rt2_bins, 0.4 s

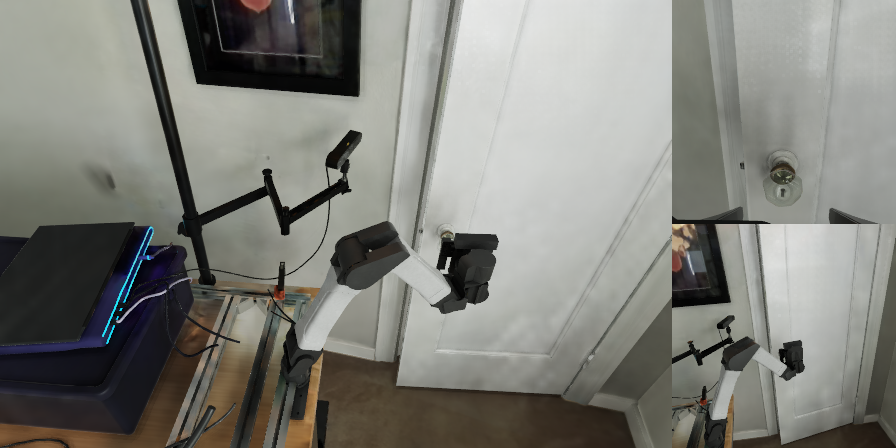R 303 -392 166, 100 2 1, 2 -100 1, 74. Camera -514 -141 892, 78 7 -62, 9 -100 0

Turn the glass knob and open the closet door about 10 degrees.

0 128 128 129 128 128 128 2
